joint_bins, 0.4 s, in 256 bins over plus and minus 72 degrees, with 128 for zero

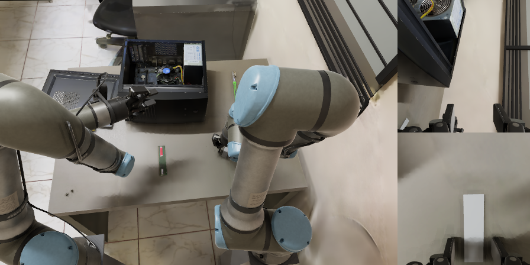R joints 79 -67 143 -164 -88 19, 379 -238 13, 0 1 -100, -49 -87 -1, 44. L joints 60 -64 138 -236 -120 -82, 477 41 295, 49 -83 -25, 14 -21 97, 46. Camera -110 4 1079, 48 -11 -87, -12 -99 6

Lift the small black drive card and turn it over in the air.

128 128 128 128 128 128 131 133 131 132 99 121 118 135
